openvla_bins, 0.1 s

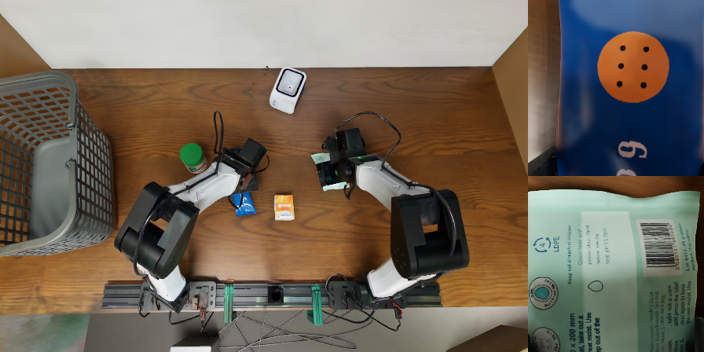R 209 -13 914, -8 1 100, 97 -24 8, 71. L -76 25 904, -6 12 99, 97 -22 8, 57. Camera 871, 0 -35 -94

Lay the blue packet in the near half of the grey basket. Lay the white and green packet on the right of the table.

128 128 128 128 128 128 170 128 128 128 128 128 128 139
